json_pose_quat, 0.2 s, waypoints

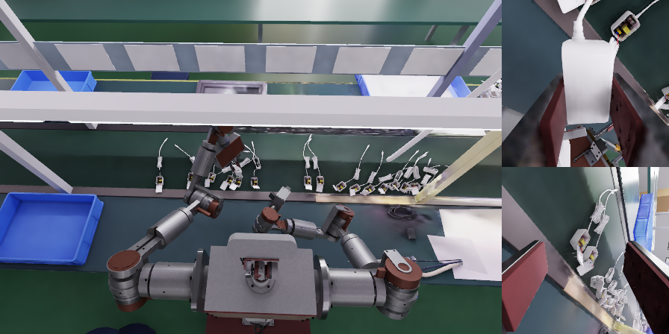R 457 -114 147, 76 -40 -51, 38 -35 85, 50. L 539 121 228, -22 -27 -94, 75 -66 2, 24. Camera -127 9 1393, 50 3 -86, 4 -100 -2
{"right": {"position": [0.457, -0.114, 0.147], "rotation": [0.405, 0.771, 0.399, 0.286], "gripper": 0.050}, "left": {"position": [0.539, 0.121, 0.228], "rotation": [0.082, 0.898, 0.402, -0.158], "gripper": 0.024}}

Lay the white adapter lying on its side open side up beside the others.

{"right": {"position": [0.435, -0.084, 0.162], "rotation": [0.469, 0.686, 0.461, 0.311]}, "left": {"position": [0.535, 0.061, 0.233], "rotation": [0.101, 0.845, 0.497, -0.170], "gripper": 0.012}}
